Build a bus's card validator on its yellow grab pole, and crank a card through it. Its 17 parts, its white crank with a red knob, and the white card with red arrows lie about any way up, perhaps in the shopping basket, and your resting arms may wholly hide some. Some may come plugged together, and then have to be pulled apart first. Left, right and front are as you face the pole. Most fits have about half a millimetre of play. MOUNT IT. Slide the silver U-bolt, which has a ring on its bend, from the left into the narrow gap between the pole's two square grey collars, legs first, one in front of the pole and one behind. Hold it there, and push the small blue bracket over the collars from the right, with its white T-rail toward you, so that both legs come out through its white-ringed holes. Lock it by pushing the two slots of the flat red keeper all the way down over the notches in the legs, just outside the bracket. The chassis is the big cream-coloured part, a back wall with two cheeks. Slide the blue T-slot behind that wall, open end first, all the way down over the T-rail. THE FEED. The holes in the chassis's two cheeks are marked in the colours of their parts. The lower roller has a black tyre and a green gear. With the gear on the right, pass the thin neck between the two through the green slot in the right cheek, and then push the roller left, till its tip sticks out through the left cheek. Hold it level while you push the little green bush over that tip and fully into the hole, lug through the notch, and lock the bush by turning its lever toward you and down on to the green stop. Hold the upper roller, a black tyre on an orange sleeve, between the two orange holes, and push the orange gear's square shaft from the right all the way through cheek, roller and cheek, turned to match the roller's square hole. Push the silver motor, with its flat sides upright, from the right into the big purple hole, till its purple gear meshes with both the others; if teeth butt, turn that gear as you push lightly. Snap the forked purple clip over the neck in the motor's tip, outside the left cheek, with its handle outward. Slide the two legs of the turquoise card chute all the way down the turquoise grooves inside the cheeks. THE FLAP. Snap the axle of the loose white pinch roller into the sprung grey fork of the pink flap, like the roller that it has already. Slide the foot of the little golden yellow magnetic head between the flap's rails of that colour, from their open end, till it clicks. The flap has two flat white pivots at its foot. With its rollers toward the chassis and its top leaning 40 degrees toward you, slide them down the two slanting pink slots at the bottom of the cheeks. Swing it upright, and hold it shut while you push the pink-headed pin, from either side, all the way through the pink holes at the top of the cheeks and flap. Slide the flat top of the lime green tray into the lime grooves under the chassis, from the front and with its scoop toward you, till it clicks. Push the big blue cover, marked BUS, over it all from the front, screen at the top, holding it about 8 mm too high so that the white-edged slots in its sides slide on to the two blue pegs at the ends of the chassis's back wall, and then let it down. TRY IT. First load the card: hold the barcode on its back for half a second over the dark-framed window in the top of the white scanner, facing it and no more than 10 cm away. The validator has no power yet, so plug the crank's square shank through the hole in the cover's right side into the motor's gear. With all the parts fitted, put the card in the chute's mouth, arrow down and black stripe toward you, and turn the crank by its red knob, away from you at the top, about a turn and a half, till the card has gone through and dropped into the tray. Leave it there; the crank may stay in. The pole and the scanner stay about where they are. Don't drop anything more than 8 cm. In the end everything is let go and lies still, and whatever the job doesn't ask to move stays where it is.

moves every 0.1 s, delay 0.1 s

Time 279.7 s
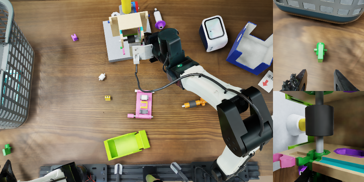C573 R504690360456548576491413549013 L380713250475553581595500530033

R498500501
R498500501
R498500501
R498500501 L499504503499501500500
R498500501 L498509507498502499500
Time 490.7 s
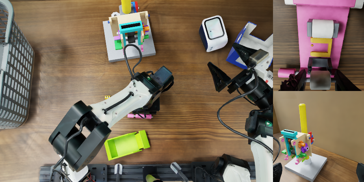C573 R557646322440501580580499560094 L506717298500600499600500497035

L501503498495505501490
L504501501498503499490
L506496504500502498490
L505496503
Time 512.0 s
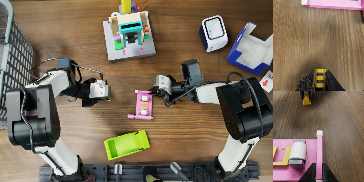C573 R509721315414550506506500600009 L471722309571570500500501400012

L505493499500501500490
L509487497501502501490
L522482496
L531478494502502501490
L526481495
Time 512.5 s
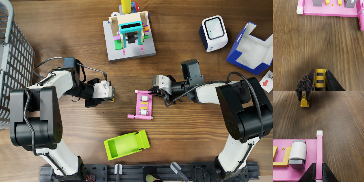C573 R509721315414550506506500600009 L478719307571571497495501400012

L527487494
L529492493500498501490
L525493492
L521494493
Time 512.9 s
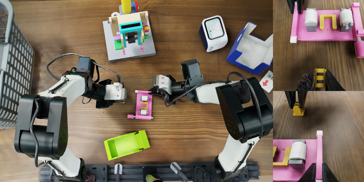C573 R509721315414550506506500600009 L489718305570571495492502400012

L518496495499497501490
L517496495
L514497496
L511497498
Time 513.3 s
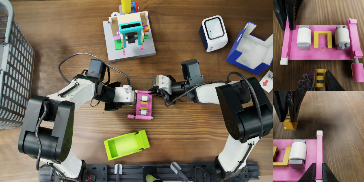C573 R509721315414550506506500600009 L495719303571570494492500400012

L508497498501498502490
L505496500502498502490
L504497501503498502490
L504497501503498502490
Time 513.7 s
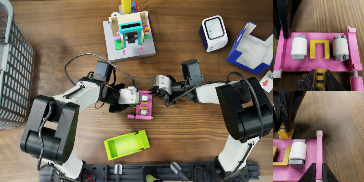C573 R509721315414550506506500600009 L499720302571570494492499400012

L505497500502498502490
L504497500502498502490
L501497501502498502490
L498497502502498502490
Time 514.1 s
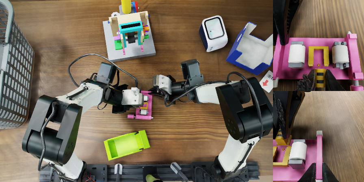C573 R509721315414550506506500600009 L501720301571570494493499400012

L497497502503499502490
L497497502503499502490
L497497502503499502490
L497497502503499502490
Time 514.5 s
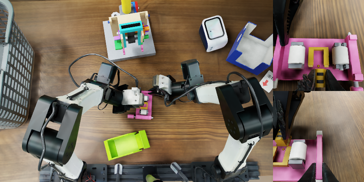C573 R509721315414550506506500600009 L501720301571570494493499400012

L497497502503499502490
L498497503
L500497502
L500498501
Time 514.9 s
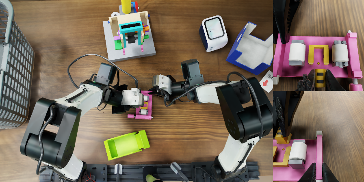C573 R509721315414550506506500600009 L500720301569572496494501400012

L501499501
hold
hold
hold
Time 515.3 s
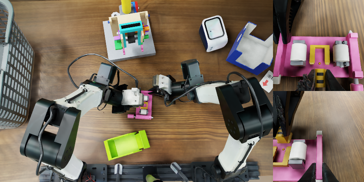C573 R509721315414550506506500600009 L500720301569572497494501400012

hold
L502500500500501499490
L503501501
L503502501
L503503500
L504503499
L504503498
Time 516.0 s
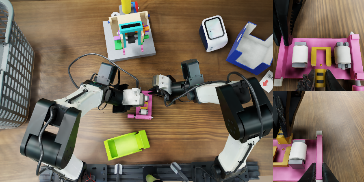C573 R509721315414550506506500600009 L501719302570572498493503400012

L504504498
L504504498
L504504498
L504504498
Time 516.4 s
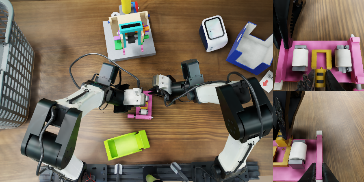C573 R509721315414550506506500600009 L502719302570572498494503400012

L504503497
L504503497497501499490
L504503497498501499490
L504503497498501498490
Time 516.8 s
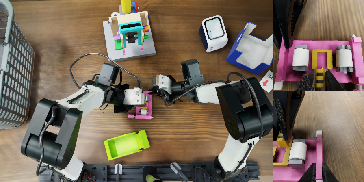C573 R509721315414550506506500600009 L502720302569572498495503400012

L504503497498501498490
L504503497498501498490
L503502497498502498490
L503501496498502499490
L503500497
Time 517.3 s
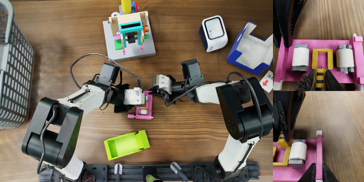C573 R509721315414550506507500600009 L502720302569572498495503400012

L503500497
L503500497
L503500497
L503500497
L503500497
L503500497
L503500497
L503500497
L501500497498501498490
L498499497498501497490
L498499497498501497490
L497498497498502497490
L498499497499502498490
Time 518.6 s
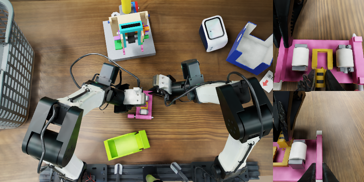C573 R509721315414550506507500600009 L502720302570571498494502400012

L499499498
L498499501
L498499501
L498499501
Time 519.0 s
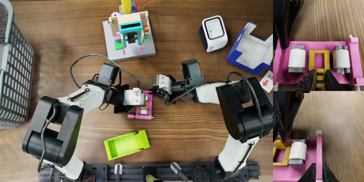C573 R509721315414550506507500600009 L502720301571570496493501400012

L498499501
L498499501
L498499501
L498499501
L498499501
L498499502
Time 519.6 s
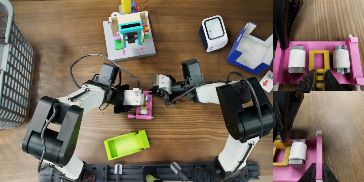C573 R509721315414550506507500600009 L502720301571570496492502400012

L499499502
hold
L501500501
L502500501499499500490
L504500500499498500490
L505500500499497500490
L506500500499496500490
L508500499499496500490
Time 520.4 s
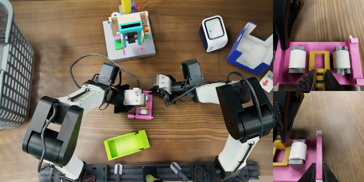C573 R509721315414550506507500600009 L503720301571570496494500400012

L509499499500499500490
L509499498500502500490
L508499499
L510499500
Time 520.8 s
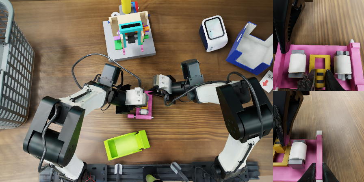C573 R509721315414550506507500600009 L504720301572570496494500400012

L510498499501499500490
L510498499500496500490
L510498499500496499490
L508498499500496499490
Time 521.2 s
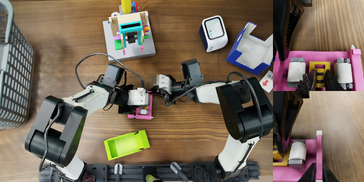C573 R509721315414550506507500600009 L507720301572569496495500400012

L507498499500498500490
L507497498500501500490
L507497499
L507497499
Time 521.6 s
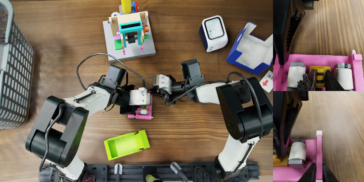C573 R509721315414550506507500600009 L508720301572569497496499400012

L506497499
L506497499
L506497499
L506497499
L506497499
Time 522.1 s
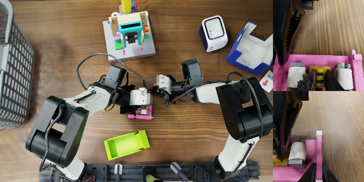C573 R509721315414550506506499600009 L508720301572570497496500400012

L506497499
L505497499
L505497499
L505497499
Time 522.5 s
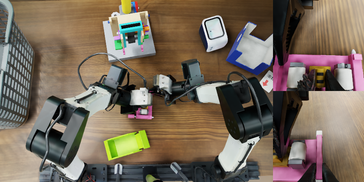C573 R509721315414550506507499600009 L508720301571570497496500400012

L505497499
L504497499
L504497499
L504497499
L504497499
L504497499
L504497499
L501499500501500499490
L498500502501500500490
L498500501501500500514
L499500502501500500507
L498500502
L494503503
L492505505501497503500
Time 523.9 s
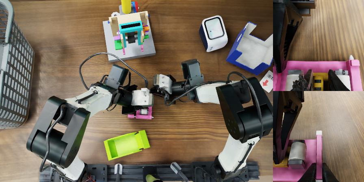C573 R509721315414550506507501600009 L510719300573568495493500400019

L492505505501497503500
L492505505501497503500
L488501504501497503500
L485496504501498503500
L478487504501498503500
L475478505503499502500
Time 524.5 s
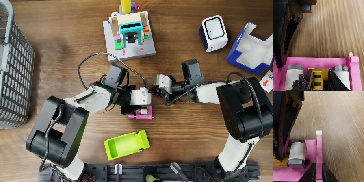C573 R509721315414550505507501600009 L507719300572570494495497400018

L482480506505500500500
R502500502 L492486508507501499500
R502500502 L498491508506501499500
R502500501 L498492507505501499500
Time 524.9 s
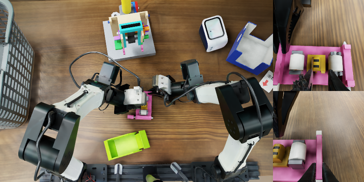C573 R508721315414550505506500600009 L503716300571571495496497400018

L498492507504500499500
L498492507504500499500
L499492506503500499500
L500494504
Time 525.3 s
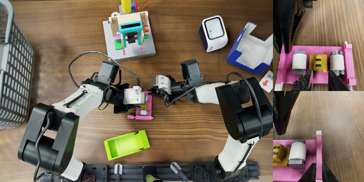C573 R508721315414550505506500600009 L502714301571570496495499400018

L500498502
hold
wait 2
L497491503500497499500
L493482506501494498500
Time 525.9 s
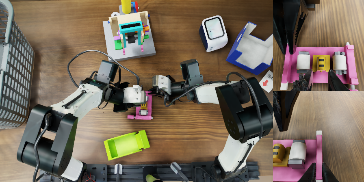C573 R508721315414550505506500600009 L502714302571570497495500400018

L491475508502492497500
L491473508502490497500
R502488509495504503492 L490475507500489497500
R503476516489506506492 L489478506499488498500
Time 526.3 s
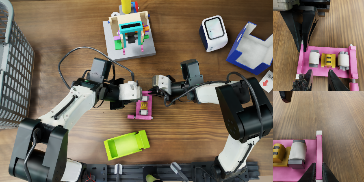C573 R509721315414550506507501600009 L499704305573568508504507400018

R502475525484509509492 L489481505499487498500
R498475531483509512492 L490483504499487498500
R494480526480509514492 L489488503498486498500
R493490519476510515492 L488494503498486499500
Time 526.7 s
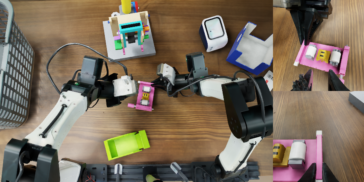C573 R511715325412546510519514597009 L496694309575563519516511402018

R492496513474510515492 L489500502497485500500
R491496512473511514492 L489503502497485500500
R490494511472510514492 L490505502497485500500
R490494510471510514492 L491507502497485500500
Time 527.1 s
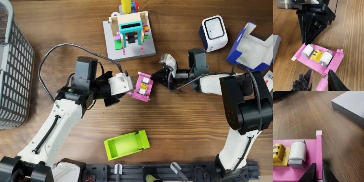C573 R511715331409538515529534589009 L494690311574560530527515405018

R489495507471509515492 L492510503496484499540
R489495506470509515492 L492511503496484499540
R489496502469508515492 L493513502496484499540
R490498498467507514492 L494513502496484498522
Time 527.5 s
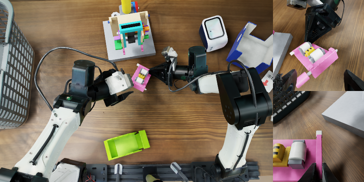C573 R509711337406529521534554577009 L492688314571556542540517410069

R490499494467506514492 L494514503496484498510
R491500492467506515492 L496515502496485497500
R490501490466505515492 L497515502496486497500
R490502488465503515492 L497514501496486496500
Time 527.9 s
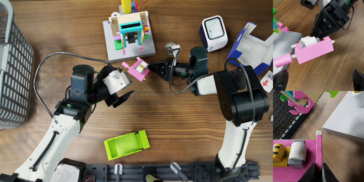C573 R509708340405519525531573561009 L491687316568551553552518416079

R489500486465502515492 L497513502497486495500
R488499485466501515492 L497512502497486495500
R488503485472499511492 L498513503496486494500
R489508486479497506491 L499513504496486494500
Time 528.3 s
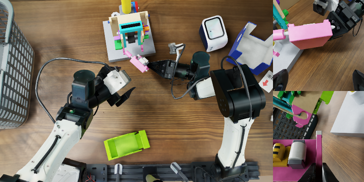C573 R508704340404511527521589540009 L492686318565544562561517423079

R490510488486496503491 L500514505496486493500
R490508489492496501491 L501516506496486493500
R491508490495496501491 L501521506494488495500
R491508490496496500491 L501526505492491498500
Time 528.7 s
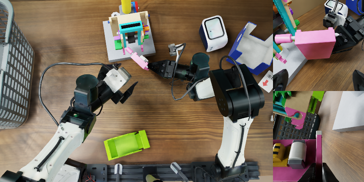C573 R508705339404511526519593531009 L493684322563535569570514430079

R492507491497496500491 L501525504493493499500
R496504494 L502522504494494499500
R498502497 L503521503495494499500
L503521503495494500500
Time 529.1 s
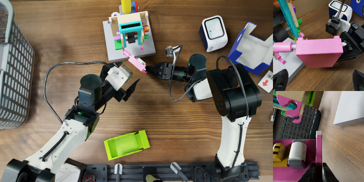C573 R506707337403511523518594530009 L494685324561535571572512432079

L501520501494495500500
L499519500494496501500
L498516499495496501500
L498515499496497501500
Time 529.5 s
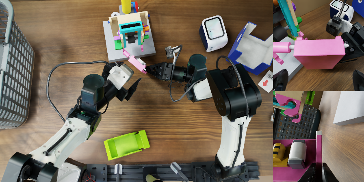C573 R506707337403511522518594529009 L495687325561535571573510433079

L498515499496497501500
L499515499496497501500
L499513498497497501500
L499510498498498501500
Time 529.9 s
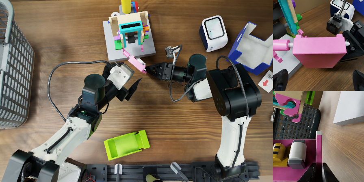C573 R506707337403512522518594529009 L495689325559537572574509434079

L498507498
L499503499
hold
hold
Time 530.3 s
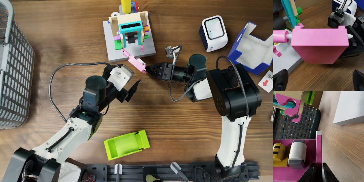C573 R506707337403512522518594529009 L494691324558538572575509435079

hold
L506502506499500499500
L510504511
L509503511
L509495515
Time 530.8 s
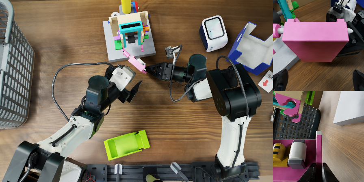C573 R506707337403512522518594529009 L496695324558542570575507434079

L509488518503500498500
L509489516503500498500
L508490514503500498500
L508490514503500498500
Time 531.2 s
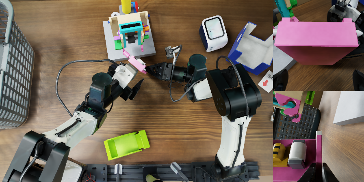C573 R506707337403512522518594530009 L498696327558541570575507434079

L508490514503500498500
L508490514503500498500
L508491514503500499500
L508491513503500499500
